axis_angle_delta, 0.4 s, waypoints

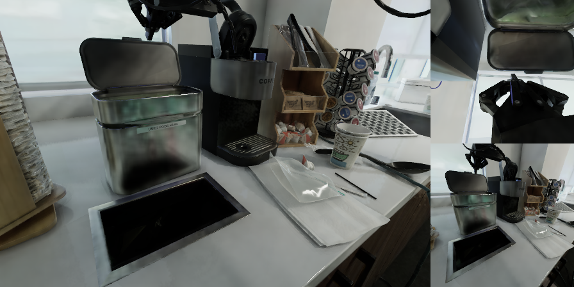R 879 276 344, 72 5 -69, -7 100 1, 1. Camera 284 482 320, 73 -53 -42, -57 -82 5

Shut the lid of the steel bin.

position: 0.3 0.2 0.2; rotation: -0.27 -0.96 -0.03 1.2; gripper: 0.0
